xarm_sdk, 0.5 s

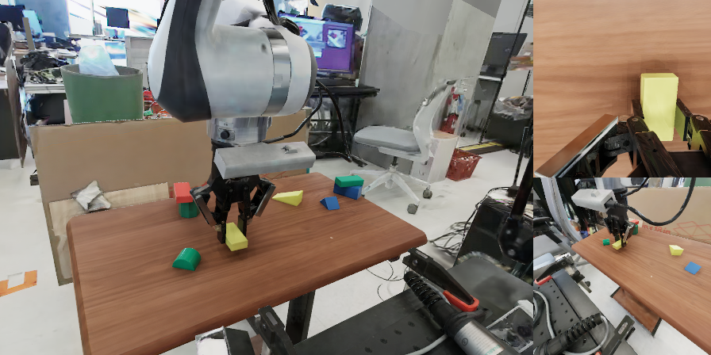R 554 99 26, 0 1 -100, 0 100 1, 29. Camera 121 301 339, 78 -47 -40, -49 -87 8
arm.set_servo_cartesian([554.4, 98.6, 25.7, 179.6, -0.3, 179.8])
arm.set_gripper_position(290)

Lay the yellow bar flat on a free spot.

arm.set_servo_cartesian([553.0, 97.1, 15.3, 179.6, -0.2, 180.1])
arm.set_gripper_position(5)
